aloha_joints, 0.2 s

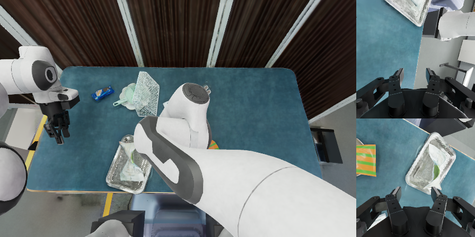R joints 18 -3 17 -143 36 142 122, 375 65 182, -9 36 -93, -30 88 37, 60. L joints 11 19 10 -114 10 91 53, 375 444 177, -69 -2 -73, -72 -15 68, 46. Camera 195 -16 843, 37 1 -93, 2 -100 0
[0.194, 0.329, 0.168, -1.987, 0.173, 1.588, 0.926, 0.54, 0.306, -0.047, 0.300, -2.491, 0.625, 2.486, 2.137, 0.71]

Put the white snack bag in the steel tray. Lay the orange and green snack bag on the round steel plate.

[0.194, 0.329, 0.168, -1.987, 0.173, 1.589, 0.926, 0.54, 0.277, -0.142, 0.291, -2.537, 0.519, 2.422, 2.219, 0.71]
